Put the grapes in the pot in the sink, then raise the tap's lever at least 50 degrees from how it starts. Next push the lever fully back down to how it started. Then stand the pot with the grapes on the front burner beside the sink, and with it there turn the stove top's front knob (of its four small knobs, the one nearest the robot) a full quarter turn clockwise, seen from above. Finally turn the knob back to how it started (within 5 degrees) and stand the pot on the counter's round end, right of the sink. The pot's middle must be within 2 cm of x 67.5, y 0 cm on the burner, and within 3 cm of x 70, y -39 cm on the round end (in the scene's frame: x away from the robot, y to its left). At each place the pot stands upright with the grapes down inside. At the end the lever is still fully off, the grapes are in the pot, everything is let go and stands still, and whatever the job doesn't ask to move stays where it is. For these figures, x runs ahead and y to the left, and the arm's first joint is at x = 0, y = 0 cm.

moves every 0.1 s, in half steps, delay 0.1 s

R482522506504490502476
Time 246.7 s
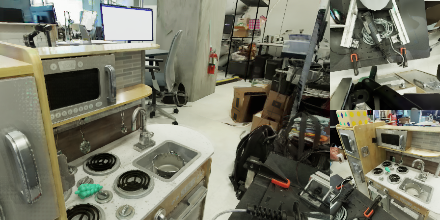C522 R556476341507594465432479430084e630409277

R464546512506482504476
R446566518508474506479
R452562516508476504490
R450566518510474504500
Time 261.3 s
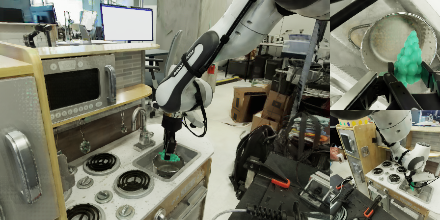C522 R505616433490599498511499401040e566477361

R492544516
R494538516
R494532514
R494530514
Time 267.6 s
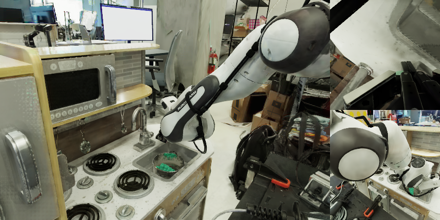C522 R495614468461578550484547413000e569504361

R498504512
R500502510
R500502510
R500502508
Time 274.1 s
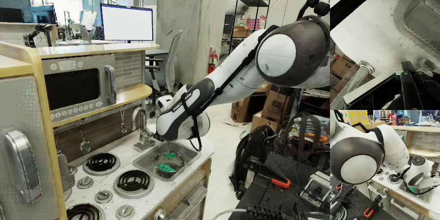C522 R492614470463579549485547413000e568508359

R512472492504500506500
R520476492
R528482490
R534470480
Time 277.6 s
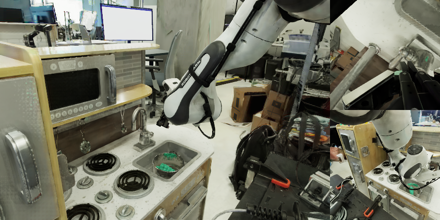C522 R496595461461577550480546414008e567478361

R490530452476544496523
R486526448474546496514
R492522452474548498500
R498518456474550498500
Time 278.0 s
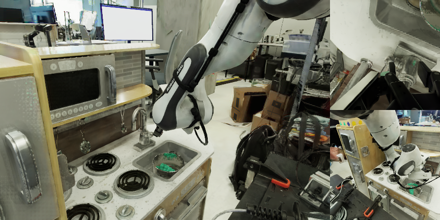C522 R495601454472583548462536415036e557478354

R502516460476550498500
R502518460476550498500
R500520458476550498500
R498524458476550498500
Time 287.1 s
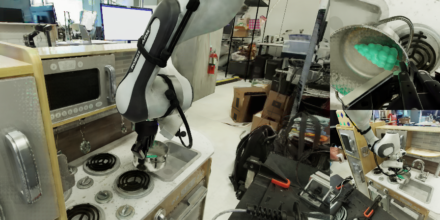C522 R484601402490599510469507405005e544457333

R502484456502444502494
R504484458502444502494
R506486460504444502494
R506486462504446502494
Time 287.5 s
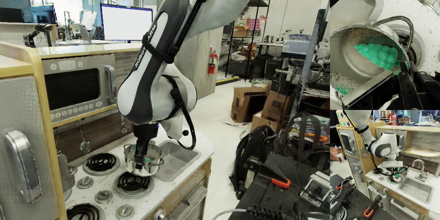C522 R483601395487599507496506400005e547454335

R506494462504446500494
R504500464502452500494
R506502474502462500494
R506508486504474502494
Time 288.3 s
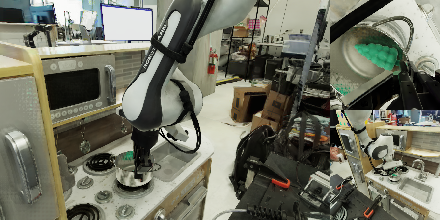C522 R483603386485599501531506405005e550453338

R502524506504494502494
R500522508504494502494
R500518510
R500512512
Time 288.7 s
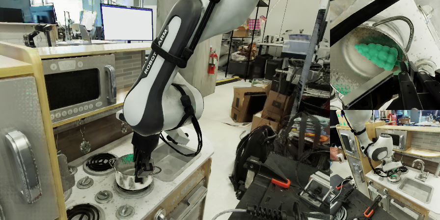C522 R483605385485599501533506406005e550454339

R500510512
R500510512
R500510512
R500510512
R500510510
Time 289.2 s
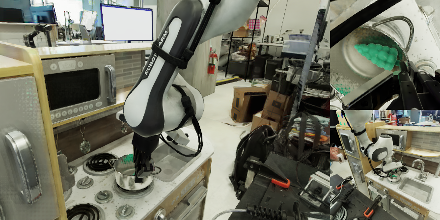C522 R483605385485599502534507406005e550454339

R500508508
R500508506
R502506504
R502506502
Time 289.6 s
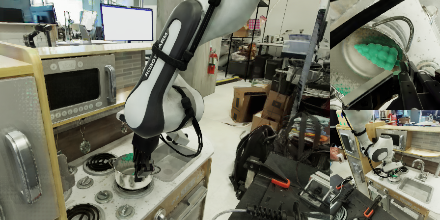C522 R483605386484599503534508406005e550455339

R504506502
R504506502
R504506500
R504506500
R504506500
R504506500
R504506500
R504506500
R504506500500500498522
R504506500500500498522
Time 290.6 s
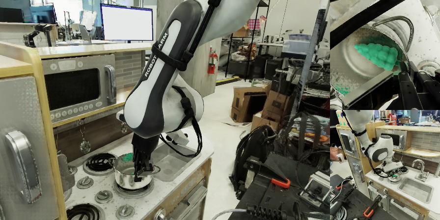C522 R483605386484599503534508406006e550455340

R504506500500500498521
R498496500500500500512
R492486502
R490482500
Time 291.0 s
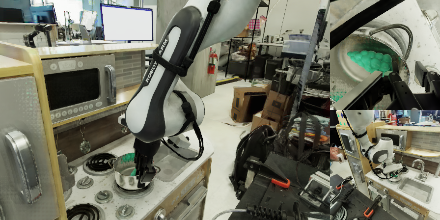C522 R484608386485599502534507406028e550457340

R494484498
R498488494
R500490492
R502492492
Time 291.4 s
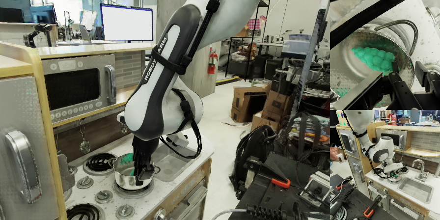C522 R483607387484599503534508406028e550457340

R504494492
R508496492
R506452490498498498500
R504408488498494498500
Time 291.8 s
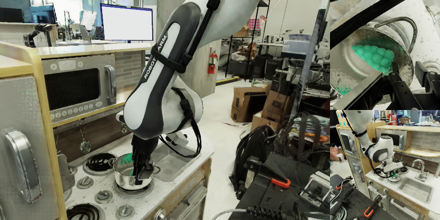C522 R483606387484599503534508406028e550455339

R494410472500478494500
R490428456500464492500
R488462442500452490500
R488490438502448488500
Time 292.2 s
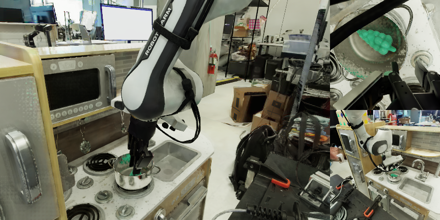C522 R480595383485599502545509411028e552447336

R486504440502446488500
R484508444502446488500
R484512452502446490500
R484518462502446490500
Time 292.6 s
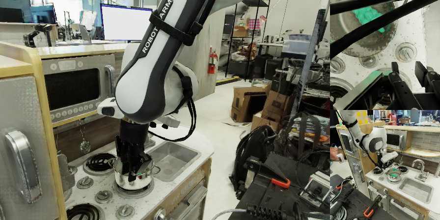C522 R478594375489599500565507425028e551445333

R486534478502446490500
R488552490502446490500
R486572502502446490500
R484584510502448490500
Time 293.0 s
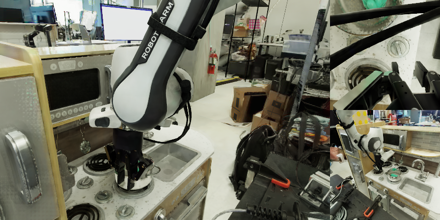C522 R478597368495600500586504449028e550447332

R482574514500462492500
R482570514500470494500
R482562514500476496500
R482556512500480496500
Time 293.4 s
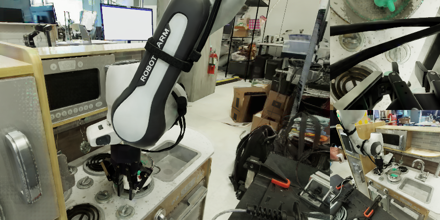C522 R478604368499600500594501466028e547453334

R484548512500486498500
R486542510500490498500
R488538508
R488538508
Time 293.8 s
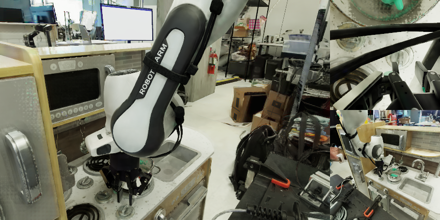C522 R477610368500600500597500474028e545458335

R488538508
R488538508
R488538508
R488532508
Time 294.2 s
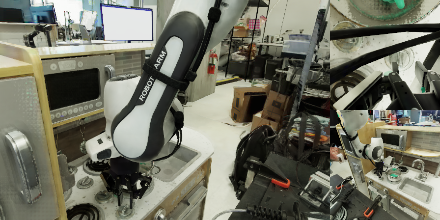C522 R478613368501600500597499475028e545460336

R486526510
R486520510
R486518512
R486518510
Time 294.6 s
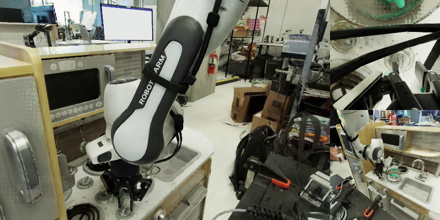C522 R478614368501600500597499475028e544461336

R486518510
R488518508
R492514506
R496508504
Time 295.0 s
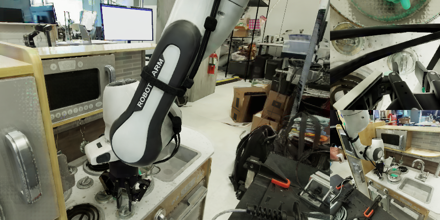C522 R477615369501600500597499475028e544463336

R498502502
hold
R500496500
R502496500
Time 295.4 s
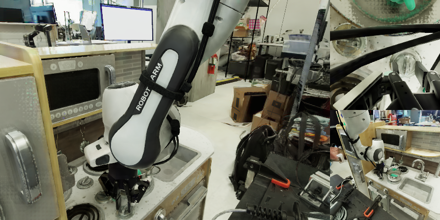C522 R476617369500600500597500475028e544464337

R502496500
R502496500
R502496500
R502496500
R502496500
R502496500
R502496500500510500500
R502496500500522500500
R502496498500520500472
R502496496498516500472
R500496494498512500476
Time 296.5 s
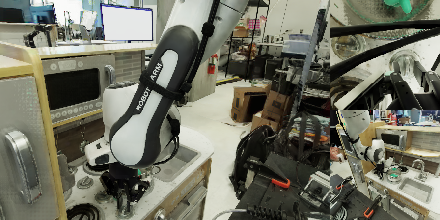C522 R476617370501600501596500471019e544464336

R500496496498510500486
R498496496498508502491
R498496496498508502491
R498496496500506502491
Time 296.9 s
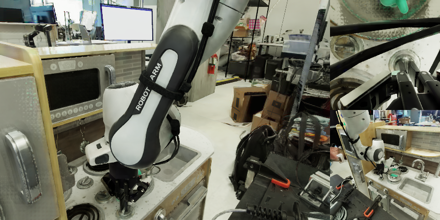C522 R477617370501600500595499469009e543464336

R498496496
R498496496
R498496496
R498496496
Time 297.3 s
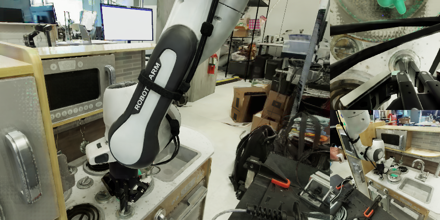C522 R477617370501600500594499466009e543464336

R498496496500538500491
R498496496500576500491
R496496496500606500491
R496496496500618500491
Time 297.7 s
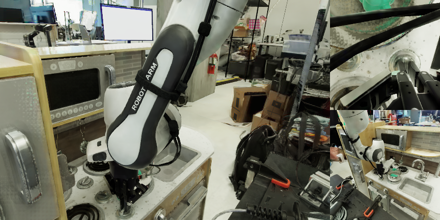C522 R477617370500600500584500446009e542464334

R496496496500624500491
R496496496500626500491
R494496498500626500491
R494496498500628500491
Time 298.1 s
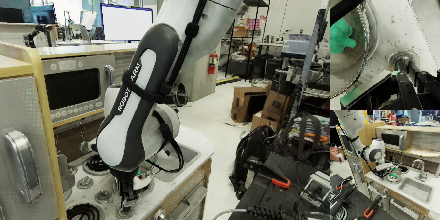C522 R477617369500600500534500406009e539464328

R494496498500628500491
R494496500500628500491
R494496500500588500491
R494496500498548498491
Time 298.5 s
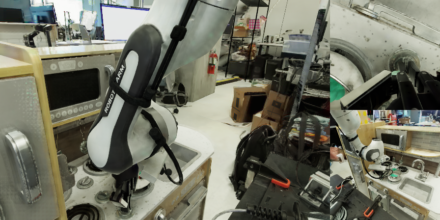C522 R477617369500600501469501405009e536464322

R494496502498520498491
R494496502496508498491
R494496502
R494496502
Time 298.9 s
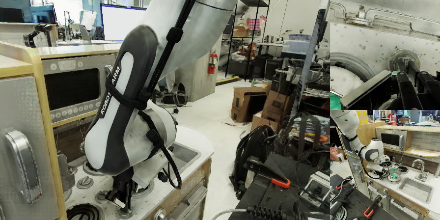C522 R477617369500600501456501410009e535464320

R494496502
R494496502
R494496502
R494496502
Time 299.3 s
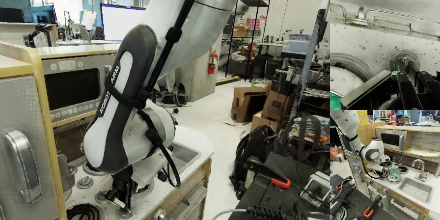C522 R477617369501600500455501411009e535465321

R494496502
R494496502
R494496502
R494496502
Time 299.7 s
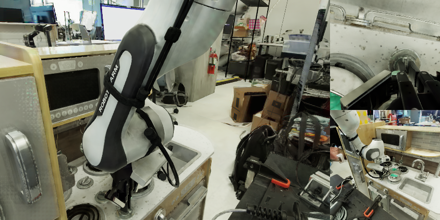C522 R477617369501600500455500411009e535465321

R494496502500460502491
R494498502500422502491
R494498502500390502491
R494498502498376504491
R494498500498370504491
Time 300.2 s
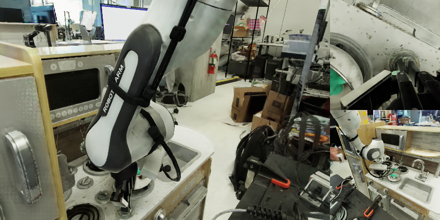C522 R477617369503600500491500400009e536464324

R494498500498368506491
R494498500500368506491
R494498498500366506491
R494498498500366506491
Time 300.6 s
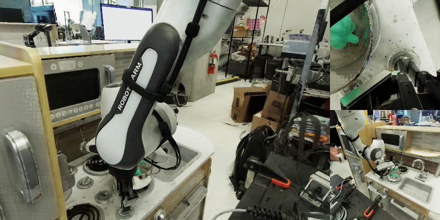C522 R477617369503600499554498416009e540464331

R496498498500366506491
R496498496500404506491
R496498496500442506491
R496498496500472504491
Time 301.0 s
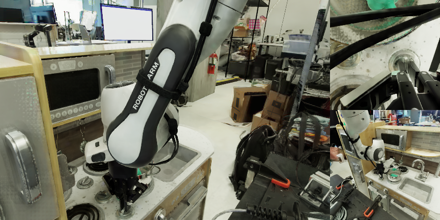C522 R477617370502600500590498456009e543464336

R496498496500484504491
R498498496500490504491
R498498496500492504491
R498498496500494504491
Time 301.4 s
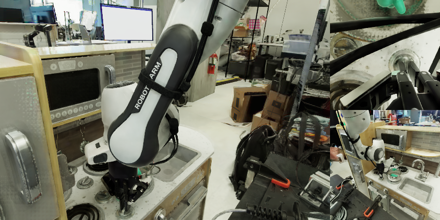C522 R477617370502600500594498466009e544464337

R498498496
R498498496
R498498496
R498498496
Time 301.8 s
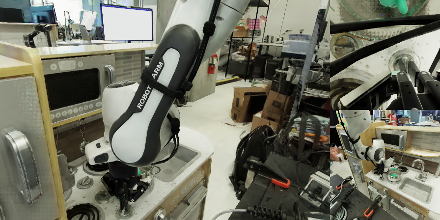C522 R477617370501600499595499468009e544464338

R498498496
R498498496
R498498496
R498498496
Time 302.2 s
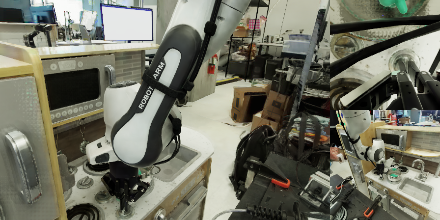C522 R477617370500600500595500468009e545464338

R498498496
R498498496500500500521
R498498496500500500521
R498498496500500500520
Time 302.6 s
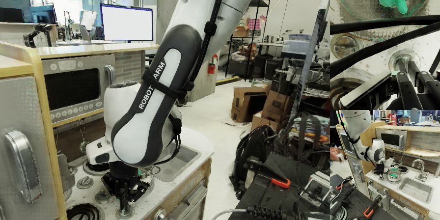C522 R476616370500600500595500468014e545464338

R508508494500502498511
R524524492498502494500
R530534490498502492500
R524532496498502494500
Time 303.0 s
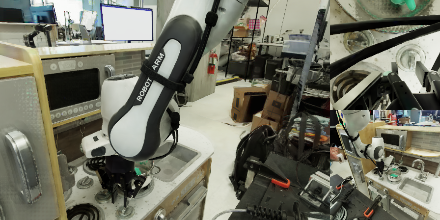C522 R474613369498600500595502469030e545462337

R512524502
R502514504
R494506504
R488500506
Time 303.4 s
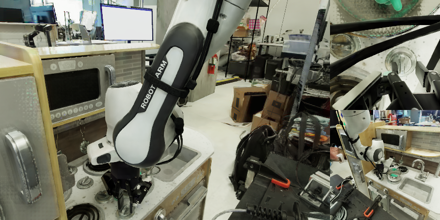C522 R478616369500600499595499468030e545463338

R488500506
R492462502502508500500
R496424500502514500500
R502406498502526500500
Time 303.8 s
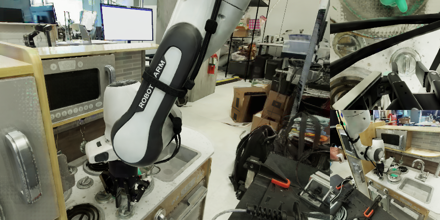C522 R476616369499600500594500467030e545463338

R510396496500538500500
R522402492500546498500
R530412488500548498500
R536428494500550498506
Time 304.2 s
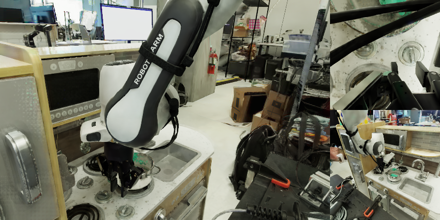C522 R472603372497600502586504450030e546455335

R538440498500550498506
R542454510500552498500
R542464518498552498500
R542474526498552500500
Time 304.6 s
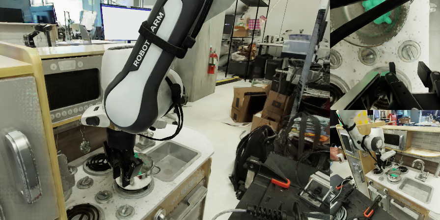C522 R474596374497600505571506429036e547450331

R542480530500552500500
R540484530500548500500
R536486524500544500500
R530488518500536500500
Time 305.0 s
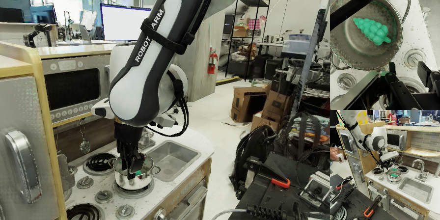C522 R478595380497600506550507414036e547449331

R522488508498524500500
R520488504498520500500
R518488504498520502500
R518488508500520502500
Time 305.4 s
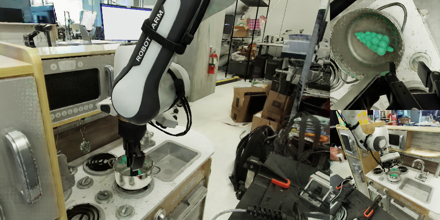C522 R480595383498600507538507408036e547449330

R518488510500520502500
R518488512500520502500
R514490506500516502500
R512490502500510500500
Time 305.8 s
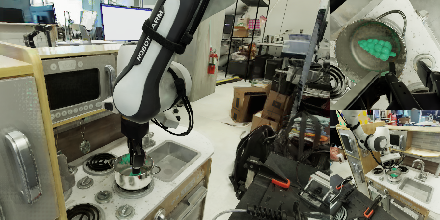C522 R481595385498600508530508405036e547449330

R508490498500506500500
R506490496
R506490494
R508492496
